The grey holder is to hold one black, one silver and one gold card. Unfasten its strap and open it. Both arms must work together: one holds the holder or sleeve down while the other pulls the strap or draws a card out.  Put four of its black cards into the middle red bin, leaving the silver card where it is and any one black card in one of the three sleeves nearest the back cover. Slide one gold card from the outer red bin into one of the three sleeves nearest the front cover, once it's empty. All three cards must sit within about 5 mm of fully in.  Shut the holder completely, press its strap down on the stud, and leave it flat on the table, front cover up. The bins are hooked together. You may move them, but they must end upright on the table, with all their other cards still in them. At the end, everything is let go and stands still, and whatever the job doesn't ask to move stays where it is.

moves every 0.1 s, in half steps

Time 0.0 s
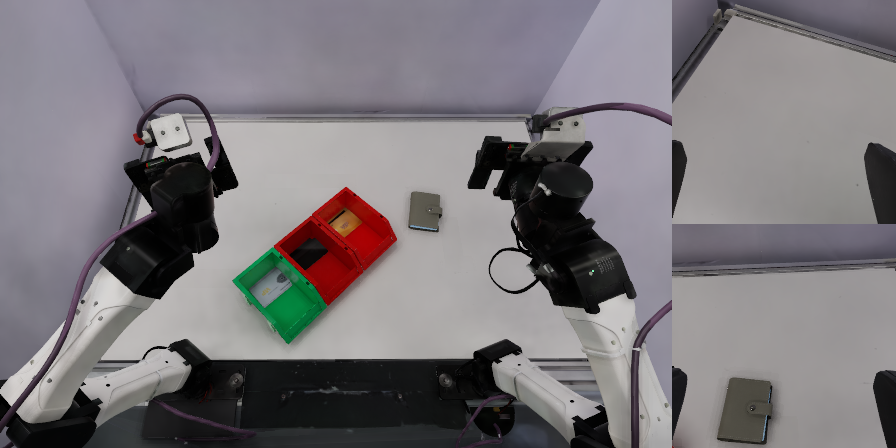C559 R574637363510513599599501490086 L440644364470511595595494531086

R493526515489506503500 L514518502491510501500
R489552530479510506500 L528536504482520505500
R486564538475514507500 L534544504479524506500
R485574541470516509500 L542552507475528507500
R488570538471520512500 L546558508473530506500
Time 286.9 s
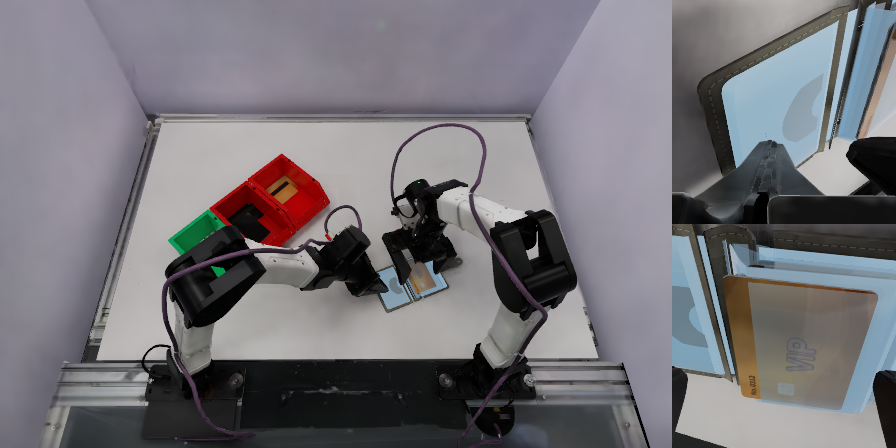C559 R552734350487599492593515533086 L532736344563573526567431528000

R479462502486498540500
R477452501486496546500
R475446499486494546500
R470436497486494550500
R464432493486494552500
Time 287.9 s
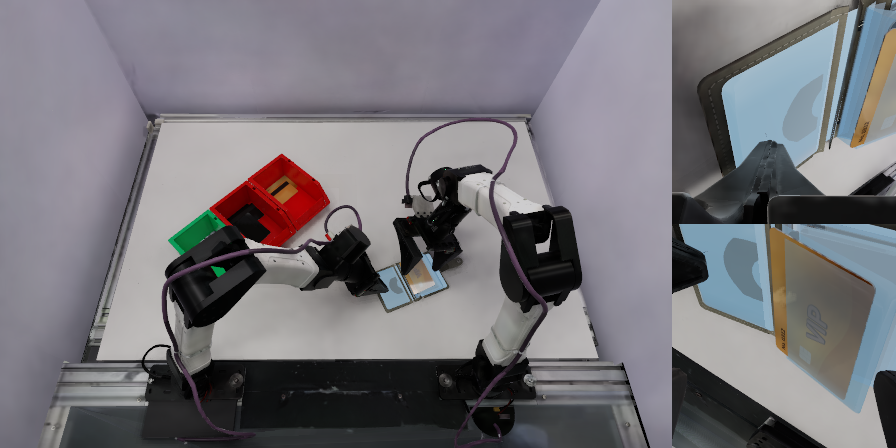C559 R551726350462590481586542528086 L532736344563573526567431528000

R435458480495498530500
R431458479495498530500
R429456478495498530500
R431458479495498530500
R431458479494498532500
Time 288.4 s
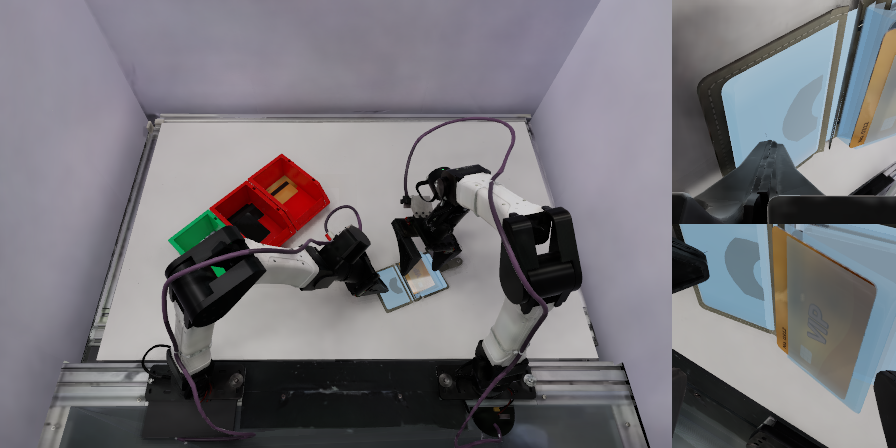C559 R550726350463591482586541529087 L532736344563573526567431528000

R433460481492498533500
R433460481492498533500
R433460481492498533500
R433460481492498533500
R433460481492498533500
R433460481492498533500
R433460481492498533500
R433460481492498533500
R433460481492498533500
R433460481492498533500
R433460481492498533500
R500500500500500500500
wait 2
R494496498
R494494498
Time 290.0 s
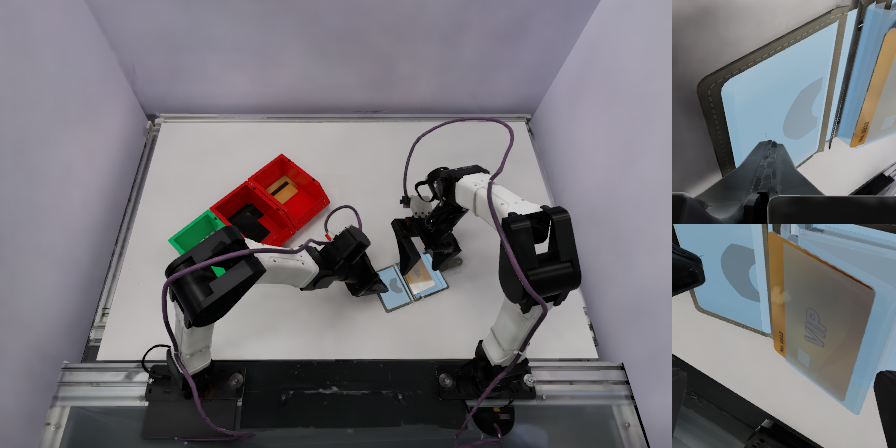C559 R550726350464592482587540530087 L532736344563573526567431528000

R495494496
R495494494
R497494495
R497494495
R499494496
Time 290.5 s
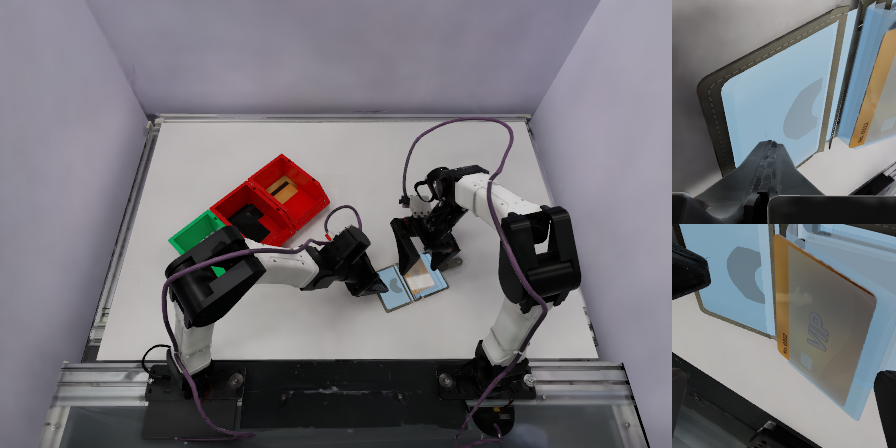C559 R550726350463591482586541530087 L532736344563573526567431528000

R499494496
R501496496
R501496496
R502488501498500514500 L498508499
R503482505496498528500 L498516499
R500472506493498536500 L498516499
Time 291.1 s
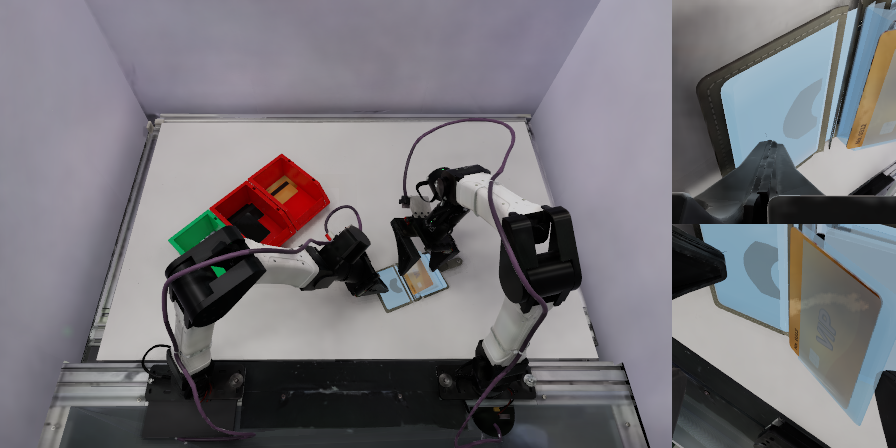C559 R549725349457588480583547528087 L532736344564573526567431528000

R500468508492498539500 L498516499
R489468507495496530500 L496516499
R482468505498496520500 L494516498
R474470502503496511500 L494516498
R472470502505498506500 L494516498
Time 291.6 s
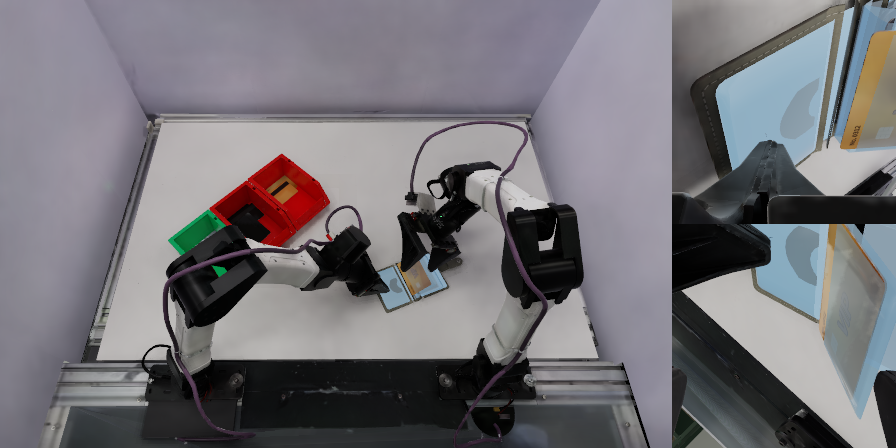C559 R548721348446581476577559525087 L533736343564572526566431528000

R466474500506498502500 L494516498
R466472502506500502500 L494516498
R471474506508502500500 L494516498
R480478511508504500500 L494516498
R484482512510504501500 L494516498
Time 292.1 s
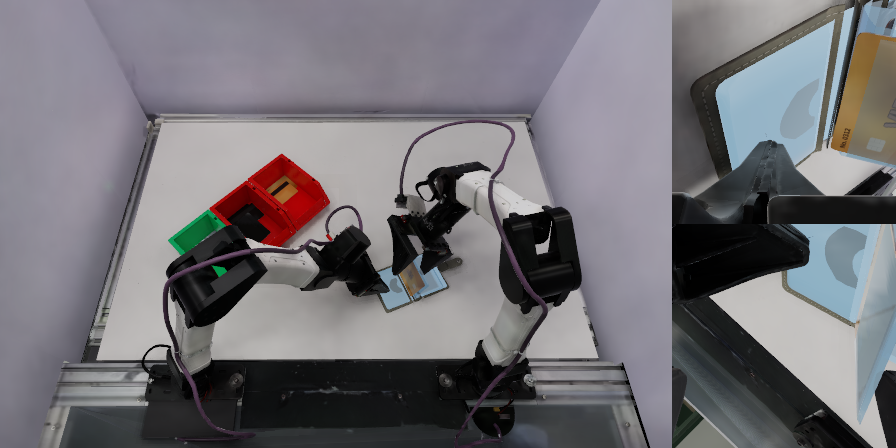C559 R543719346447581474576559526087 L533736343564572526566431528000

R483486514510502501500 L494516500
R479490512511502499500 L494516498
R478492510511502499500 L494516498
R481494513511502499500 L494516498
R490494513511502499500 L494514500
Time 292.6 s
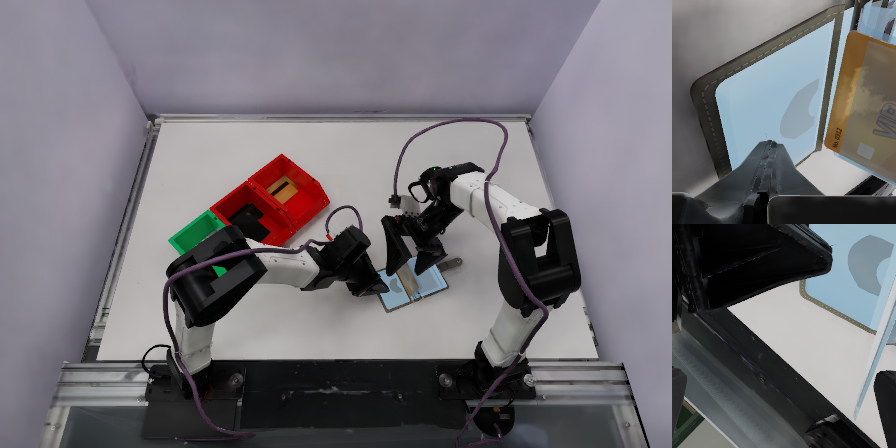C559 R539718345448581474577558527087 L533736343564572526566431528000

R495496515511502499500 L494516500
R500496515511502499500 L494516498
R500496515511502499500 L494514498
R500496515509502499500 L494516500
R500498513509502499500 L494516500
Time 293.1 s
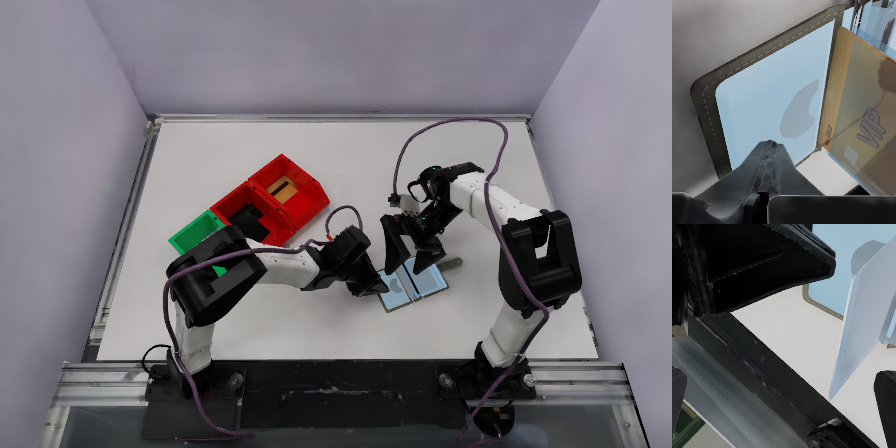C559 R539718346447581476577558527087 L533736343564572526566431528000

R501500511509500499500 L494516498
R501500509506500500500 L494516498
R503502505 L494516500
R503502503 L494516500
R504504501 L494514498
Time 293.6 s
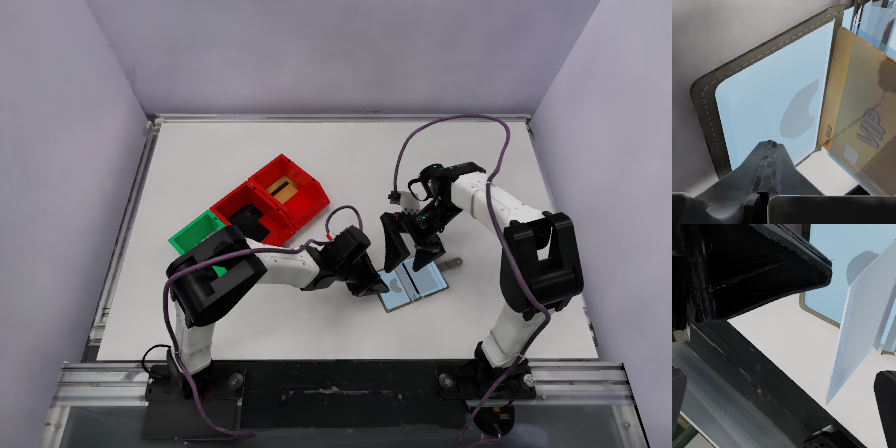C559 R538717347447582478577557528087 L533736343565572526566431528000

L494516500
L494516500
L487496496
L479474493
R487506494499500497500 L460454486504500493512
R474512488 L441436480507500485512
R476512490 L454436488510500482511
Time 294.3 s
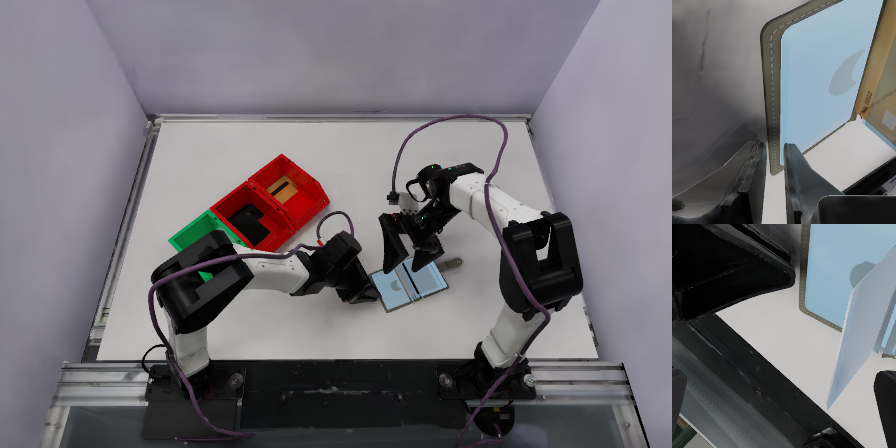C559 R537718346448582478577557529087 L525736338562575523569434530011

R469514486 L470428501517498465500
R468514490501502498500 L490416518526498449500
R462518488 L488408517532498437500
R456520486 L490400518537498430500
R491504503508504488500 L511400526534498439500
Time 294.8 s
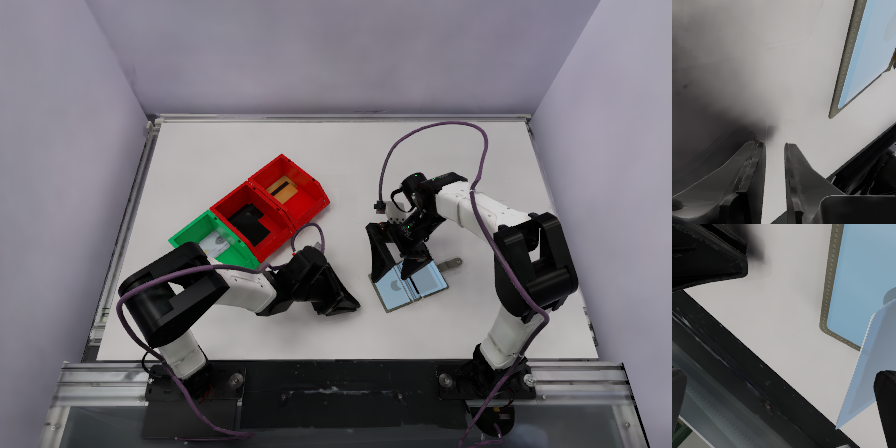C559 R531722343450583477578556530087 L513736333571565526559424529011

R528488519512504474500 L527400534531500449500
R563490534516506467460 L540400540528500458500
R582494540518504464460 L542402540526500462500
R574498538515504471460 L540402540526500464500
R577512534515500473460 L541406538525500466500
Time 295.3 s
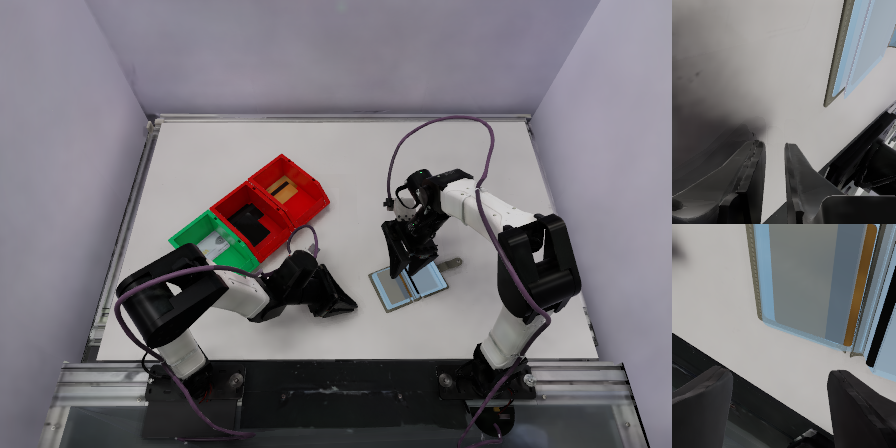C559 R541723347464592484587540530036 L513735333575560528554420527011

R572518533514496475460 L537410537523500465500
R570522532513494477473 L536416532522500469500
R551518524510496482495 L532432527518500474500
R544522520507494485500 L525450520514500481500
R538524518504496487500 L521464515510498487500
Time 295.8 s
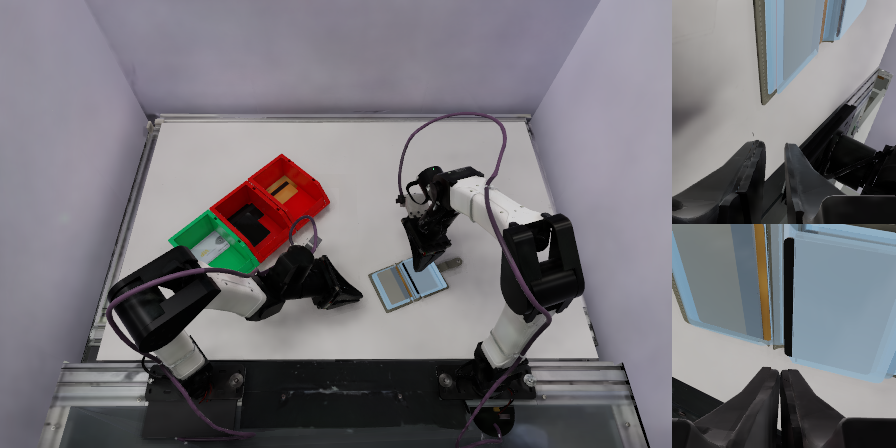C559 R550725351474596489590528533000 L516727336581549532545413520011

R539526516504496487500 L515476511507498492500
R538528514502498488500 L510484509504498495500
R532528510501496490500 L505492504
R529526509501496490500
R527524508500496492500
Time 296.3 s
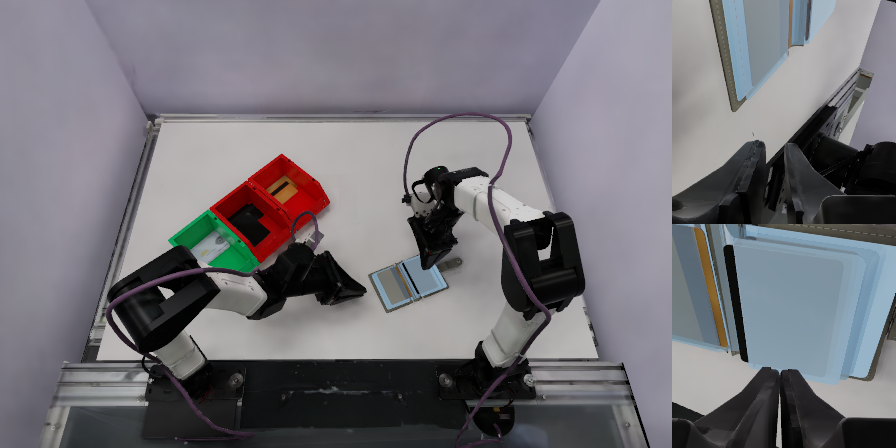C559 R555728353479597492591523534000 L517723337583545533542411518011

R525524508500498492500 L497504501
R525524508500498492500 L497506501
R521522507498498493500 L497506501
R515518505498498493500 L498506499
R510514503 L498506499
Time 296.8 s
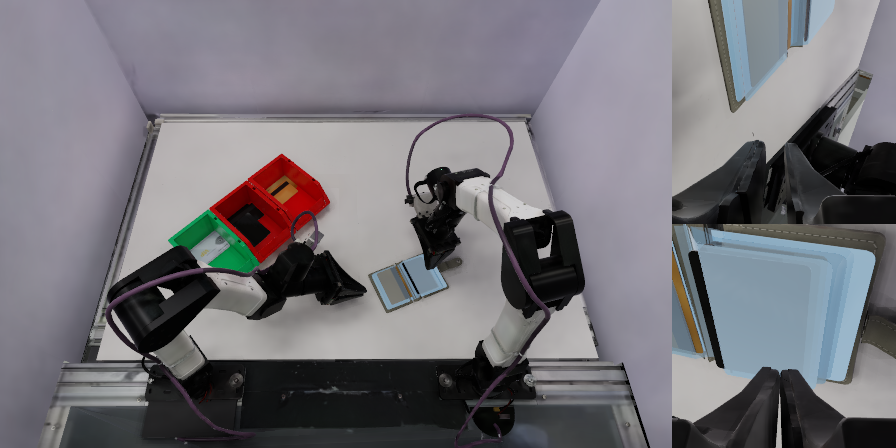C559 R558729354482598493592520534000 L517723337583545533542411518011

R508512502 L498506499
R506510502 L498504499
R506510502 L498504499
R506510502 L499504497
R504508501 L499504497
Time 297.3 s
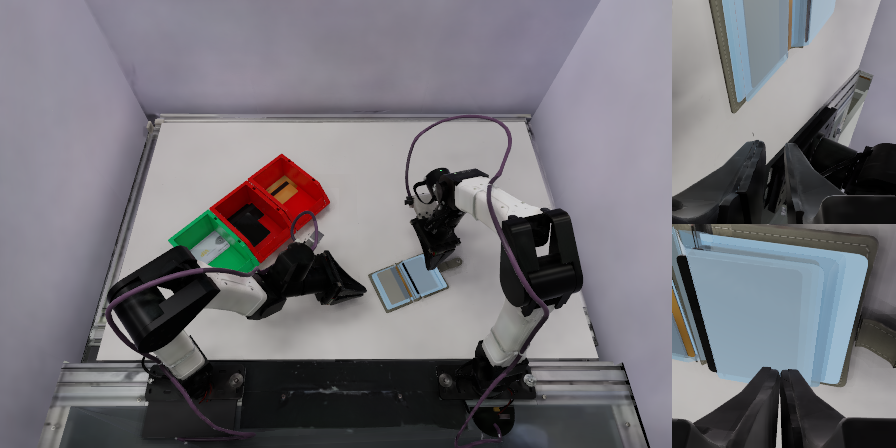C559 R558731354483598492592518534000 L517723337582546534542411518011

R502504501 L499504497
hold
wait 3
R504508501 L524504510501500496500
R510518503 L548508521502502492500
R508524502 L570512532504502489500
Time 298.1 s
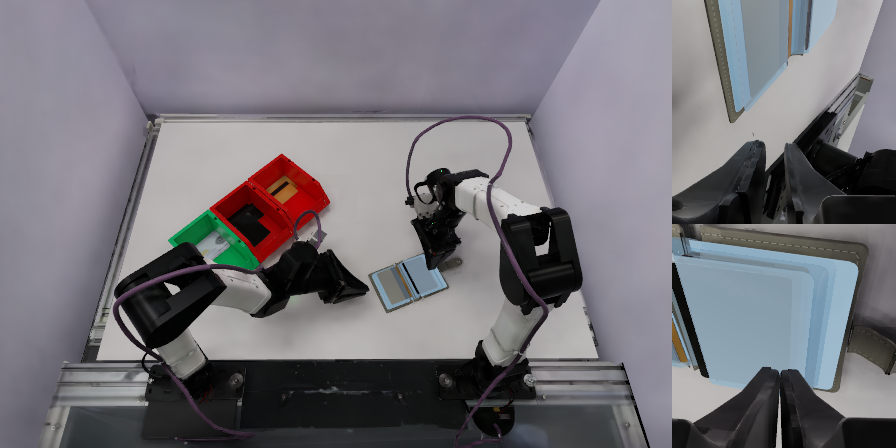C559 R559732355483598492592518534000 L520725339582546533542411519011

R504526501 L582512534506502487500
R499522502 L582506534507500483500
R497520501 L582498534510500482500
R497514501 L559494525507498483500
R496514499 L548500521506498487500
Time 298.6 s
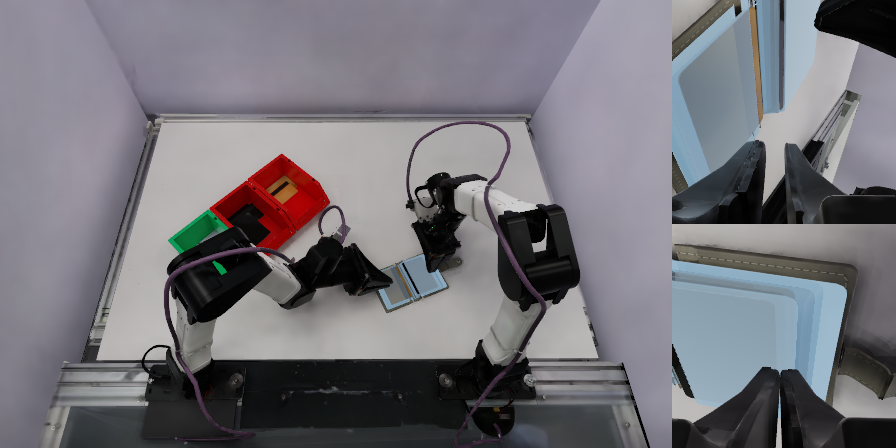C559 R560735355484598492592518534000 L534728345585540533537409517011

R494516498 L541506515505498491500
R494516498 L534508513504500493500
R495514496 L531514510
R495514496 L527516506
R497514497 L529516509
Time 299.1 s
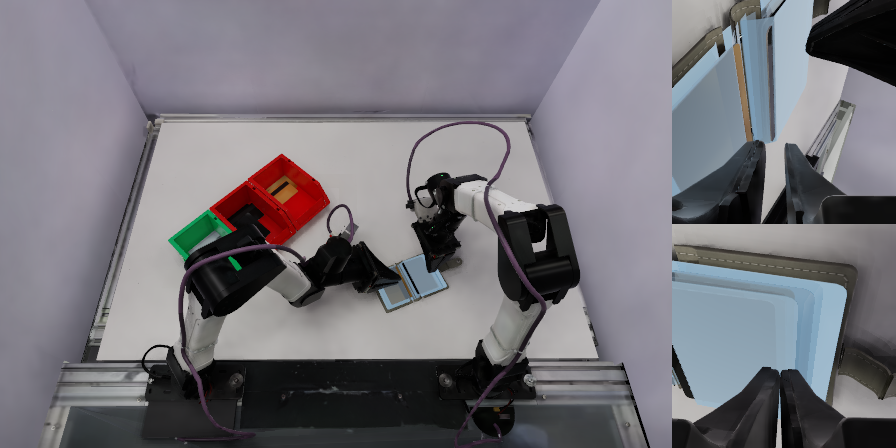C559 R560735355484598492592518534000 L539730347586538534535408516011

R497514497 L527516506
R497514497 L522512505
R497514497 L520510504
R497514497 L520512504
R497514497 L520514504
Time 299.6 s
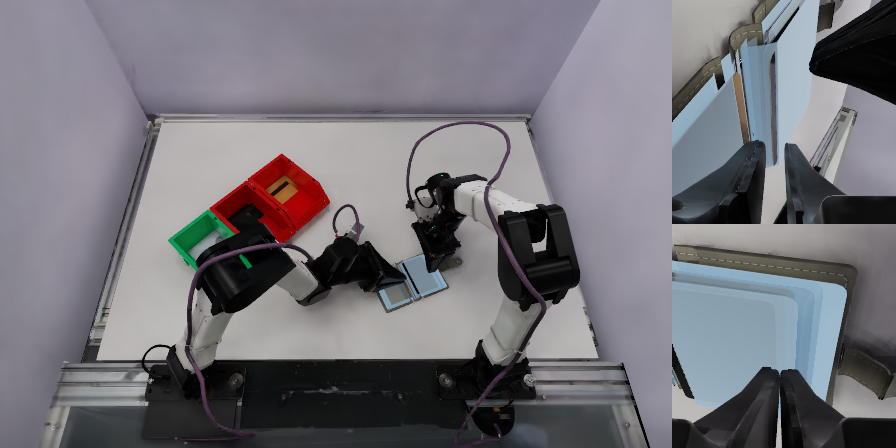C559 R560735355484598492592518534000 L542732349586538534535408515012

R497514497 L518514502
R497514497 L513510500
R497514497 L509504499
R499514497 L507502498
R499514497 L506502500
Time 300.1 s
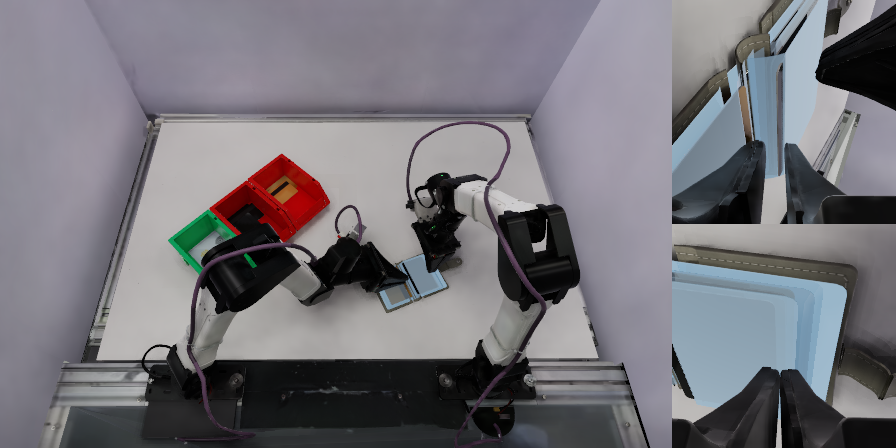C559 R560735355484598492592518534000 L543734349586538534535408515012

R499514497 L507502498
R497514497 L506502500
R497514497 L504502499
R497514497
R497514497
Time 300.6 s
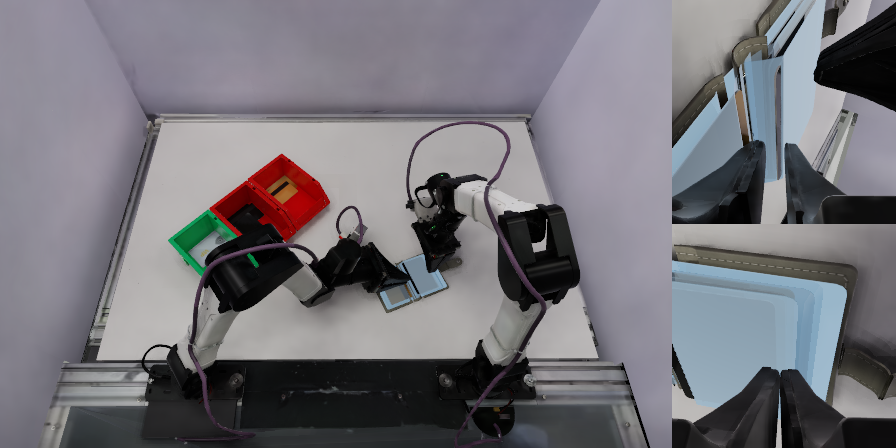C559 R560735355484598492592518534000 L544734349587536534533407515012

R497514497
R497514497
R499514497
R499514497
R499514497 L502502501
R497514497 L506504502
R497514497 L510506503
R497514497 L511508504
R497514497 L506506500
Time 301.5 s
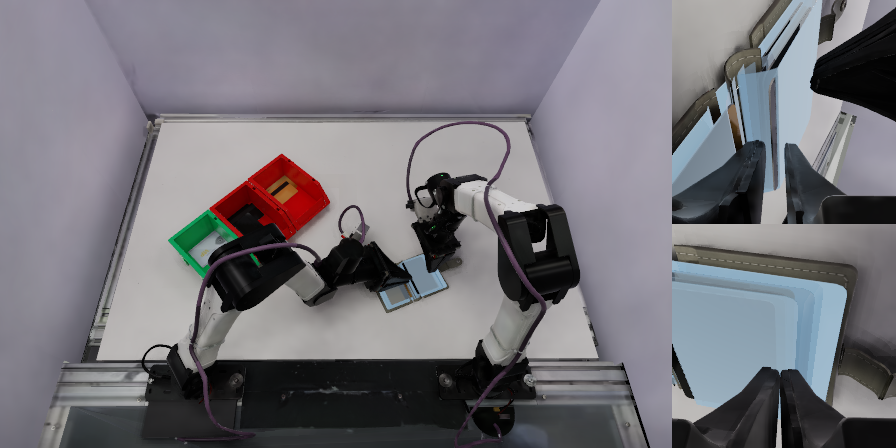C559 R560735355483598492592518534000 L546734350587536535533407514012

R497514497 L503504499
R497514497 L499504497
R499514497 L499504497
R499514497 L498504499
R499514497 L498504499
R497514497 L499504497
R497514497 L498504499
R497514497 L498504499
R497514497 L498504499
R497514497
R497514497
R499514497
R499514497 L498502499500500500495
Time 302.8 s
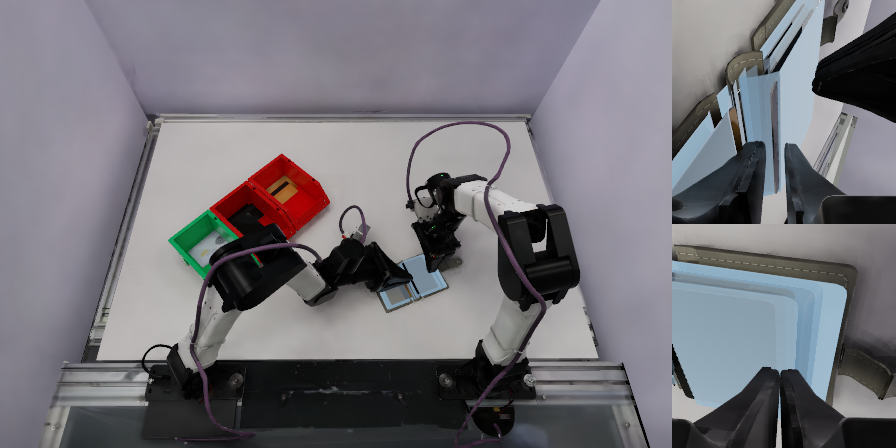C559 R560735355483598492592518534000 L546734350587536535533407514011

R499514497 L498502499500500500495
R497514497 L500500500500500500495
R497514497 L498502499
R497514497
R497514497
R497514497
R497514497
R499514497
R499514497
R499514497
R497514497
R497514497
R497514497
R497514497
R497514497
R497514497
R499514497
R499514497
R499514497
R497514497 L495500496
R497514497 L489496495
R497514497 L483492493
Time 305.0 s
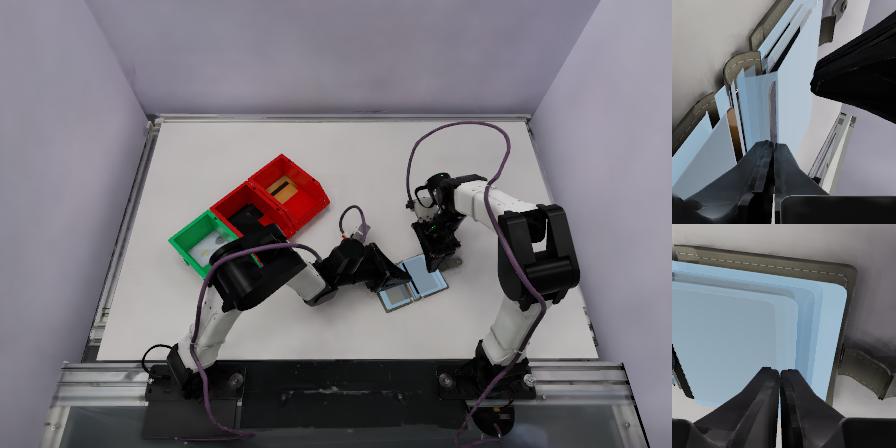C559 R560735355483598492592518534000 L546734350587536535533407514003

R497514497 L478490489
R499514497 L469488484
R499514497 L464486480
R501514498 L460484479
R499514497 L459480483
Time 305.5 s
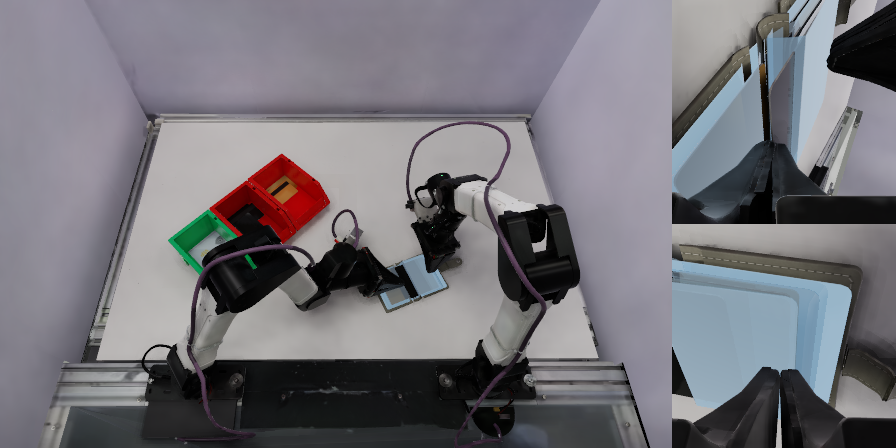C559 R559735355483598492592519534000 L541735347586538535534407516002

R499514497 L472478489
R499514497 L474476490
R501514498 L477476493
R501514498 L473474492
R501514498 L481474494
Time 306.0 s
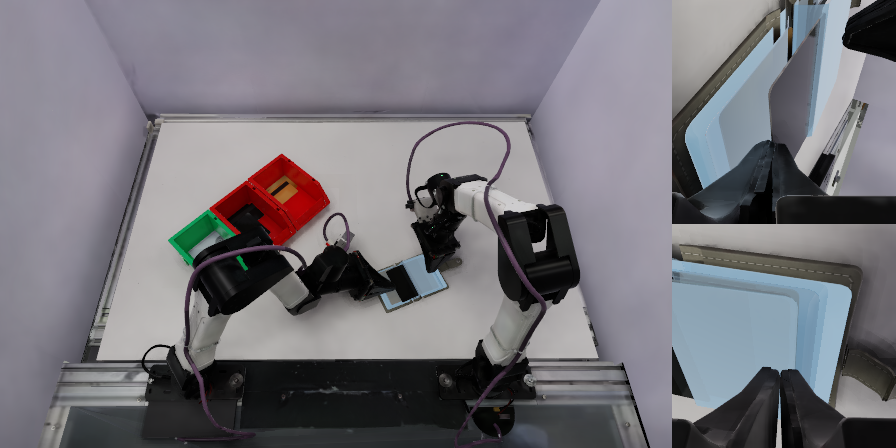C559 R559735355483598492592519534000 L536735344585539535536408516002

R499514497 L485472495504502495500
R499514497 L485472495504502495500
R499514497 L483472495504502495500
R501514498 L480470496504502495500
R501514498 L484470497504502493500
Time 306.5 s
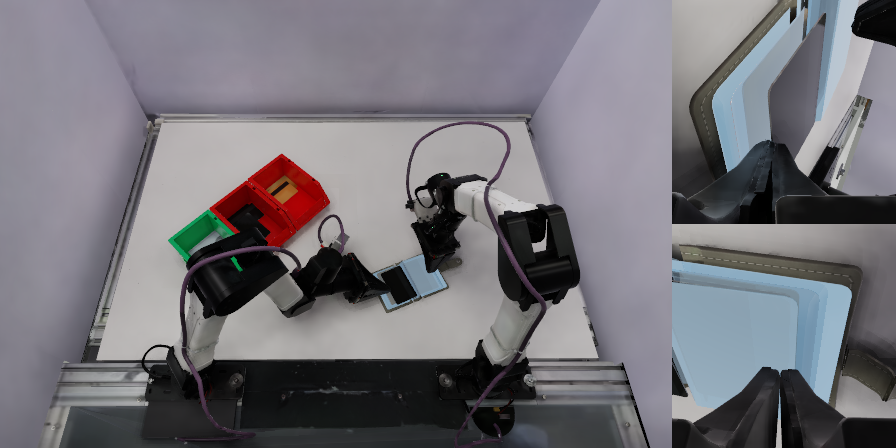C559 R559735355483598492592519534000 L533735343585540535537409517002

R501514498 L490470499504502493500
R501514498 L496470501505502491500
R499514497 L499470502505502491500
R499514497 L499470502505502491500
R499514497 L501468503505504491500
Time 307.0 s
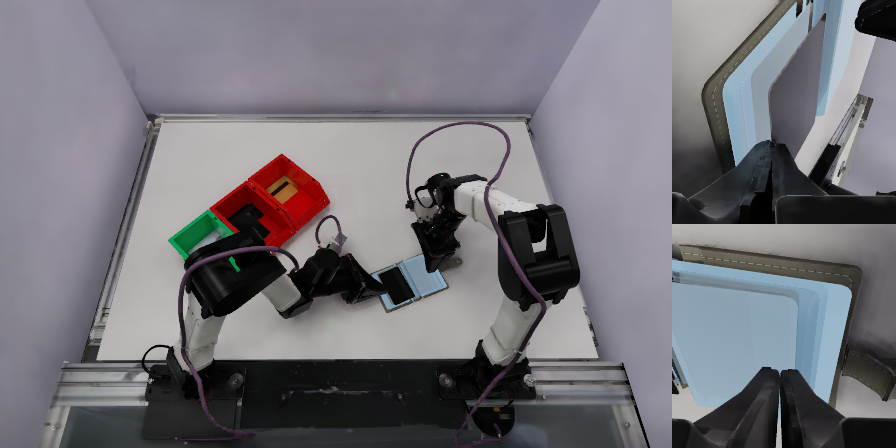C559 R559735355483598492592519534000 L532735343585540535537409517002

R501514498 L501468503504504493500
R501514498 L501470503504502493500
R501514498 L503474503506502494500
R499514497 L502486501
R499514497
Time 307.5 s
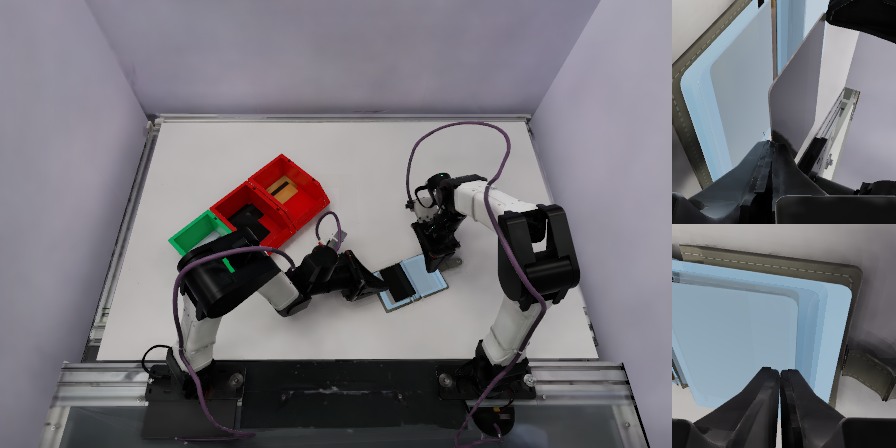C559 R559735355483598492592519534000 L532731343586537534534407515002

R501514498
R501514498
R501514498
R499514497 L486476498497498503500
R499514497 L473450494495498509500
R499514497 L461428490494498513500
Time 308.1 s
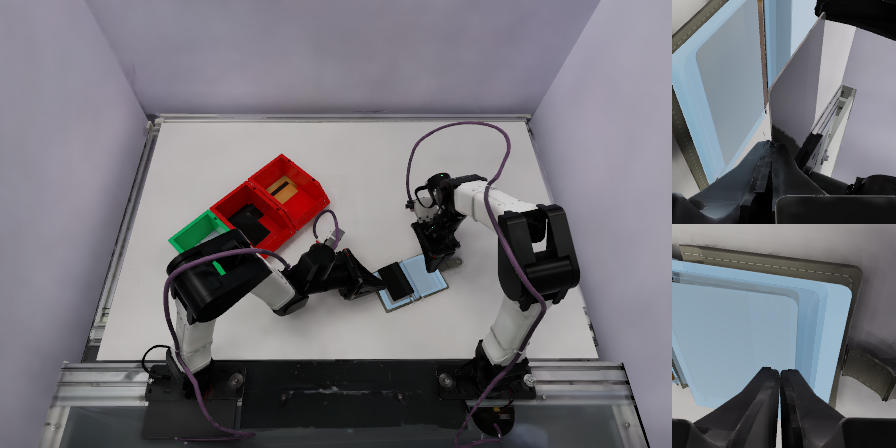C559 R559735355483598492592519534000 L530725343586536535533407514002

R501514498 L452424500490496518500
R501514498 L440450504483492526500
R501514498 L431480508475490534500
R501514498 L429486512472488537500
R499514497 L435472515472490535500
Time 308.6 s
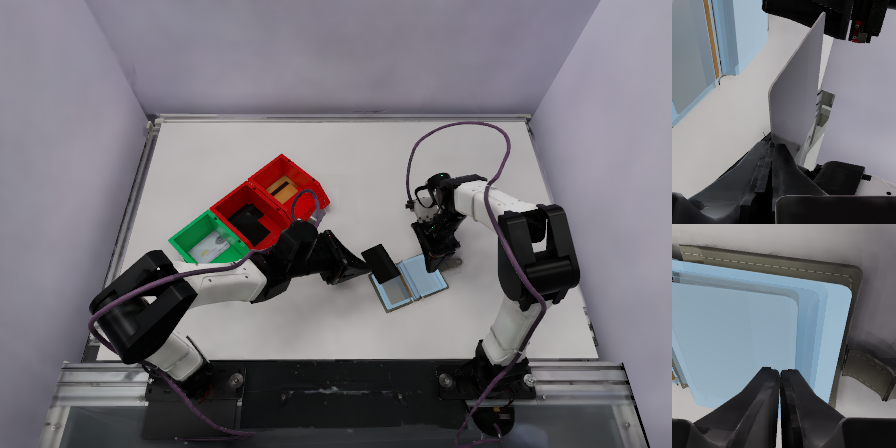C559 R559735355483598492592519534000 L519710346581545539540410520002

R499514497 L436460518475490532500
R499504497 L434458517475490532500
R501494498 L431464512473490533500
R501486498 L428466509471490533500
R501476498 L423470512471490533500
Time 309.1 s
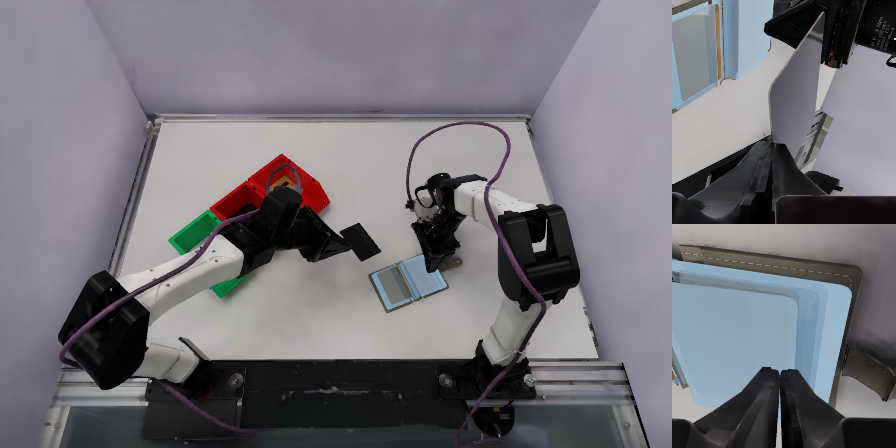C559 R559735355483598492592519534000 L508697353570558541548418532002

R500468500 L419472512471490533500
R500460500 L416474514473490532500
R483456495501502498540 L416484516474492530500
R464452493504502499540 L413498517474492530500
R452450491507502498540 L414508519473494527500
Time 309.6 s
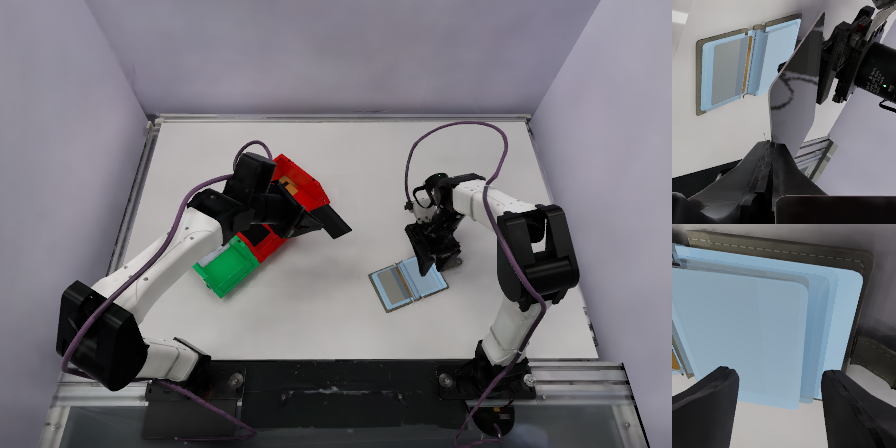C559 R558734353484598490592518535040 L493690362558570543555428543001

R454460492507502498540 L415522524471494527500
R463470497506504500540 L417528524471496525500
R475482501504506499531 L419530525474498521500
R482484503506506502509 L423528526477498520500
R486484506506506502500 L424526529477498520500
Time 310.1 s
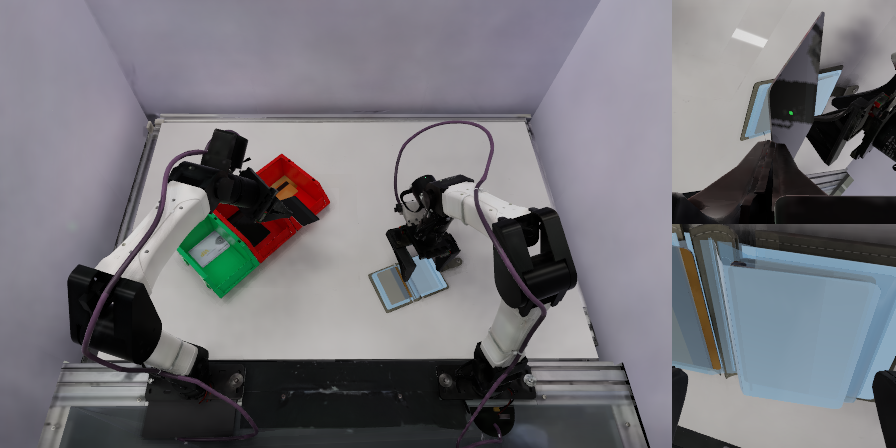C559 R553733352485598490592517535085 L476693371546580539560440553001

R490484505506506502500 L426522529480498519500
R491484503504504501500 L423522531480498519500
R491484503 L422524530480496519500
R491484501 L426522529478496518500
R493484502 L445520516481498515500
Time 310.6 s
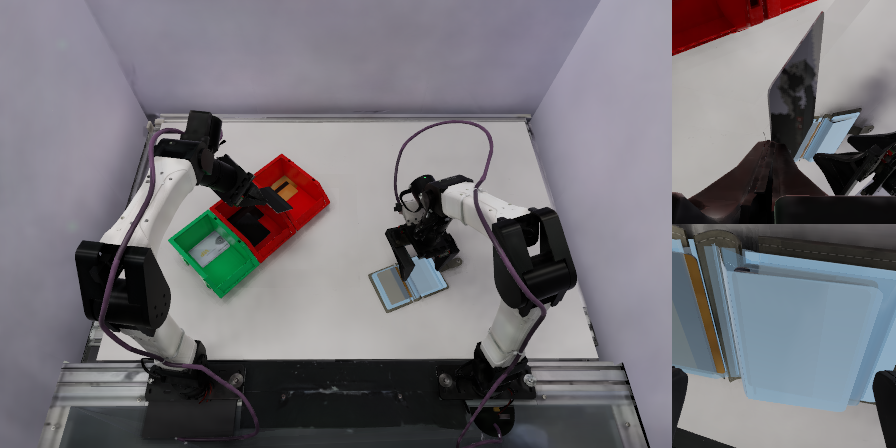C559 R553733352485598491592517534086 L462696380537586536562448559001

R495484503 L453518510481500515500
R497486503 L459518504483500514500
R497490503 L460514508483498514500
R497494501 L462516507484496512500
R499496502 L468516503484496512500
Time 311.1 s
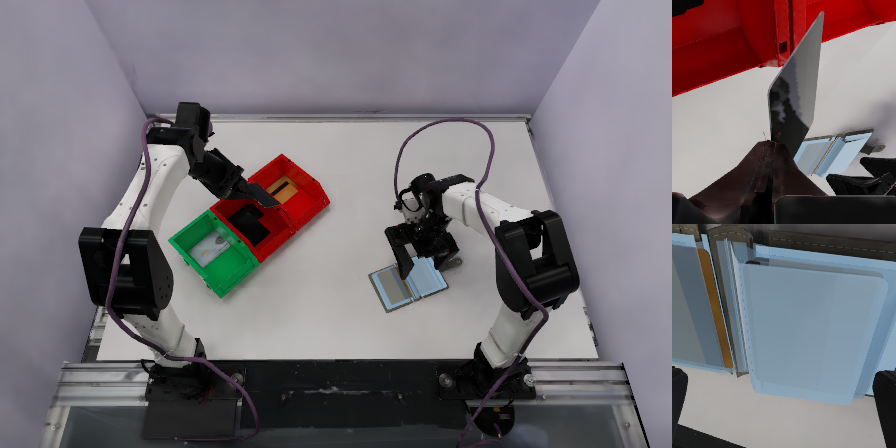C559 R552731352485599493593517534086 L455698384533588533563453562001

L473514500484498510500
L475512499485498508500
L477512499485498508500
L477512499485496508500
L479512500485496508500
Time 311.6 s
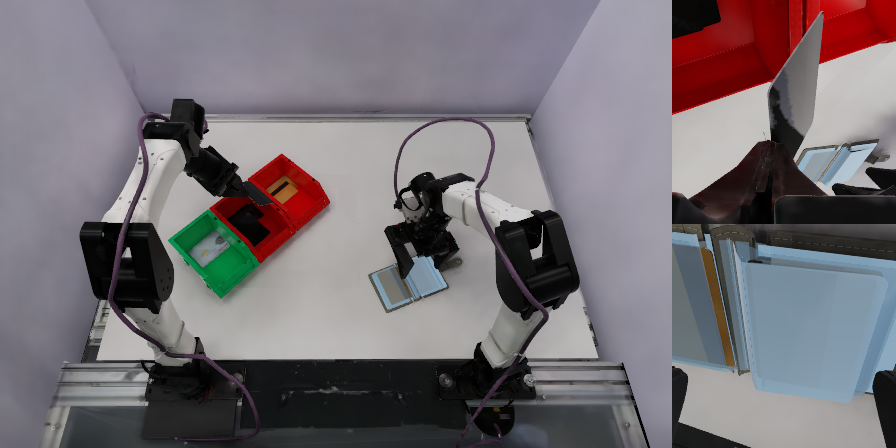C559 R552731352485599493593517534086 L452698386530590532564456563001

L485510495487498507500
L487510494487498507500
L490510491487498507500
L493510489488498505500
L495510490488498505500
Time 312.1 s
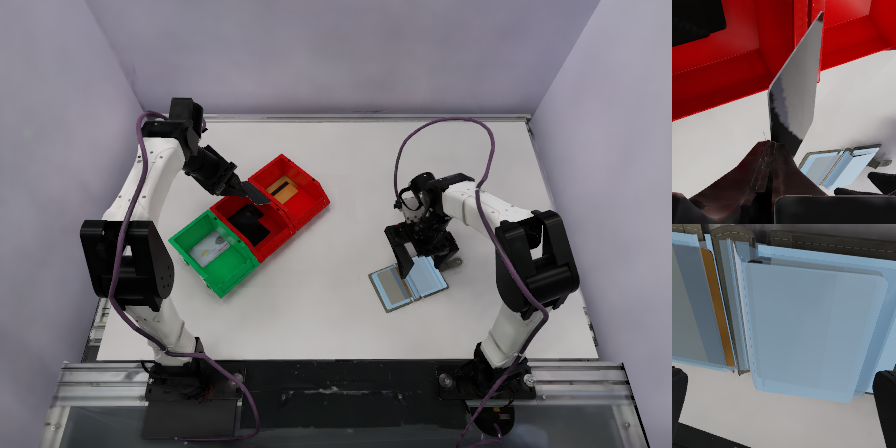C559 R552731352485599493593517534086 L450699386529590532564457563001

L495508490488498505500
L494508492488498505500
L496506492491498503500
L498504493494500500500
L500502494
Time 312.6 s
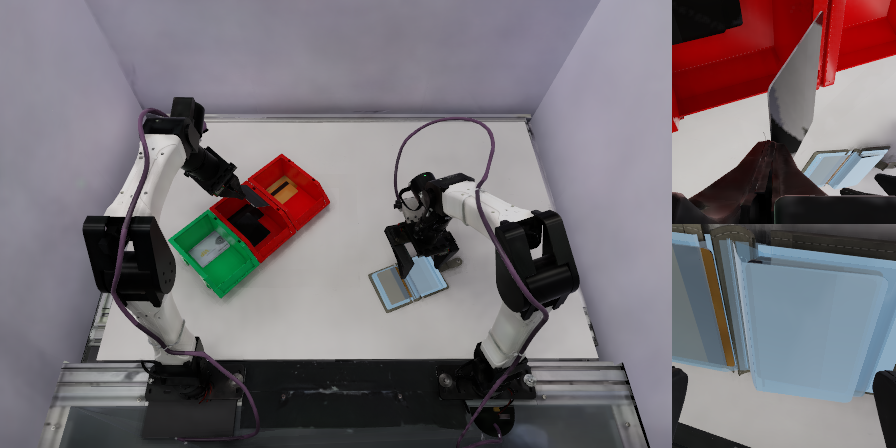C559 R552731352485599493593517534086 L449700385527592527565462566001

L503500499
hold
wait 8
L497526495
L495556488
L491584481
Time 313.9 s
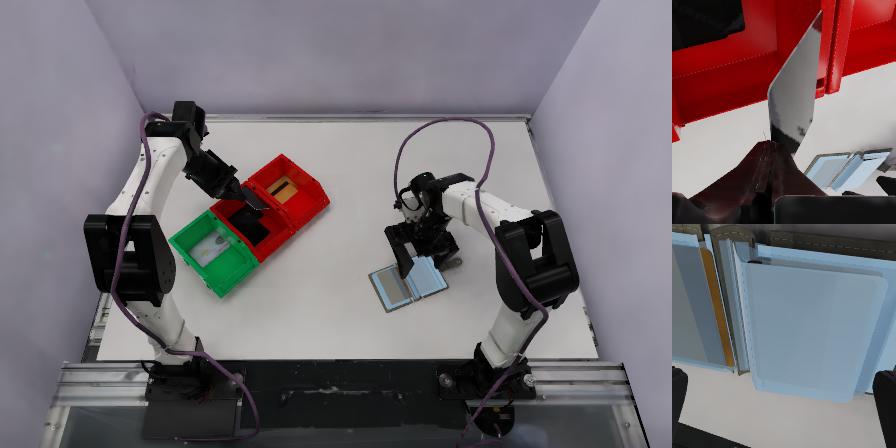C559 R552731352485599492593517534086 L449705385528593526564462567001

L493590477
L497570489506500500500
L500550500512500502500
L501526504512500502500
L501522503510500501500
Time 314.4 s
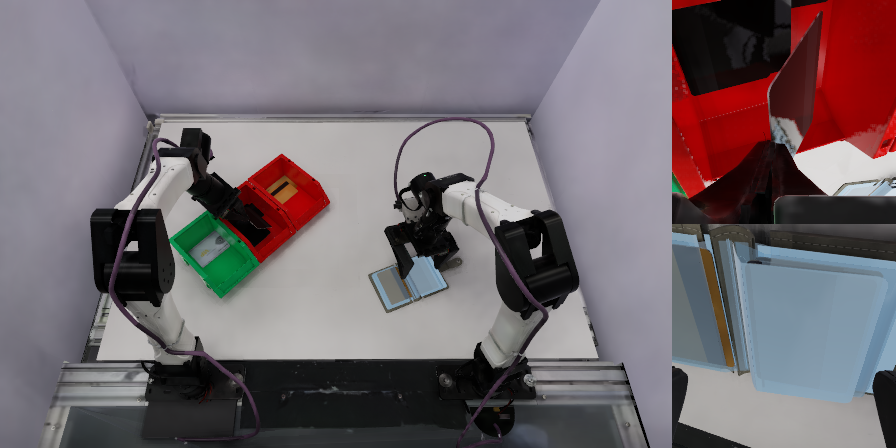C559 R552731352485599492593517534086 L449718383528593525564463567001

L503520499508500500500
L502528492
L502528488
L501524490
L501522490
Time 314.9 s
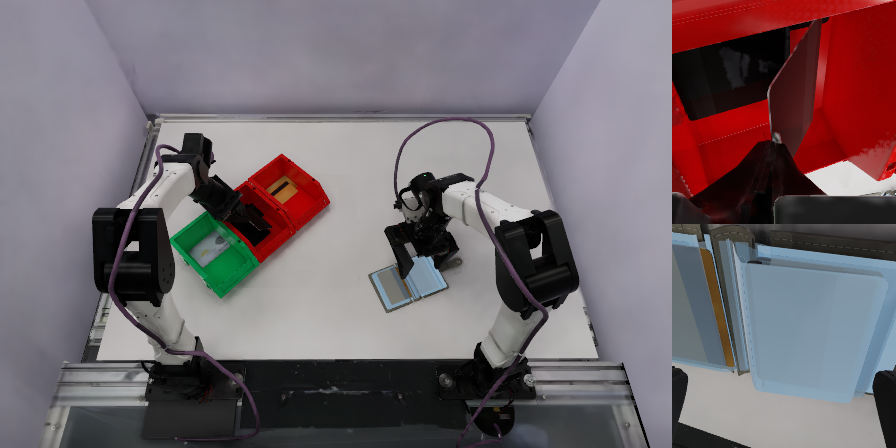C559 R552731352485599492593517534086 L449722383528592527564461566001

L502524486
L503528484
L503524484
L502520486497500501511
L502514486497500501511
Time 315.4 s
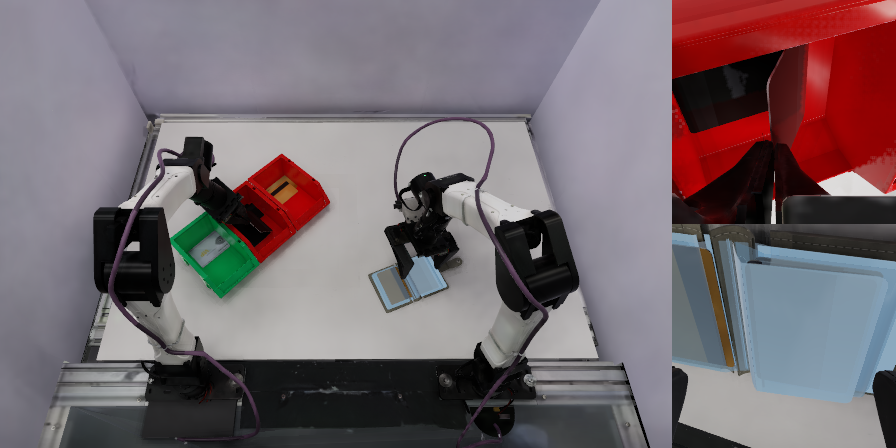C559 R552731352485599492593517534086 L449724384528592529564460565007

L503514484496500501509
L503514484
L503514484
L503514484
L502510488
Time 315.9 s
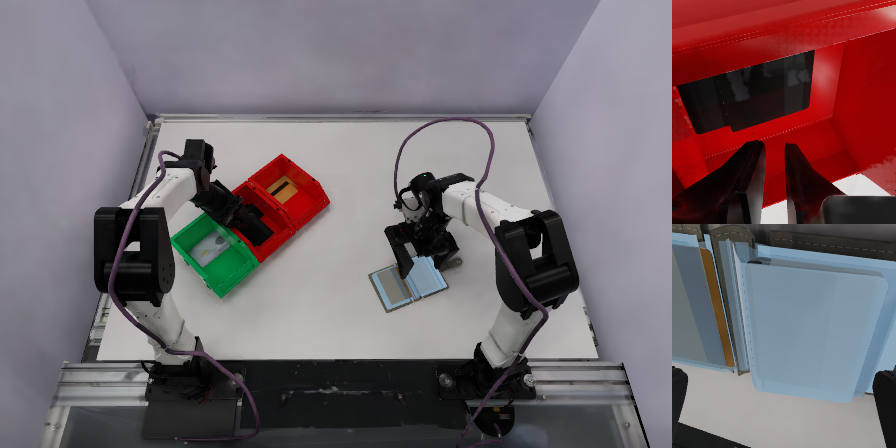C559 R552731352485599492593517534086 L449725382528592527564461566012

L500504494
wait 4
L499452502
L499408502
L513370493503502499495
L529342488507504498495
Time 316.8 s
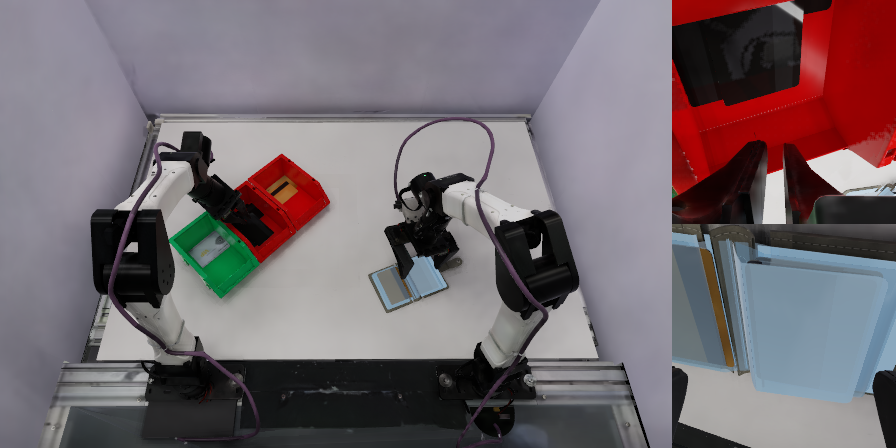C559 R552731352485599492593517534086 L449717383528592527564461566007

L552378462506506495495
L572422443502510494496
L582464431498510493500
L582488431497508491500
L581498435497508491500
